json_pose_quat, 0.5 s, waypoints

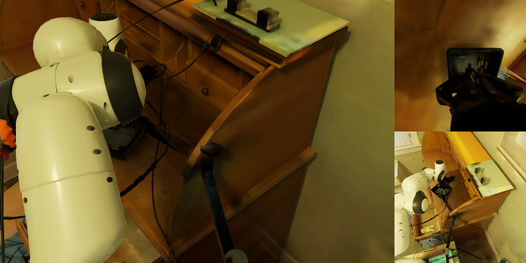R 661 -343 258, 2 2 -100, -52 85 1, 10. Camera -191 6 1026, 58 -45 -68, -61 -79 -1
{"arm": {"position": [0.661, -0.343, 0.258], "rotation": [0.010, -0.270, 0.963, 0.007], "gripper": 0.010}}

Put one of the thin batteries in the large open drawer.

{"arm": {"position": [0.566, -0.136, 0.273], "rotation": [-0.002, -0.145, 0.989, 0.002], "gripper": 0.000}}
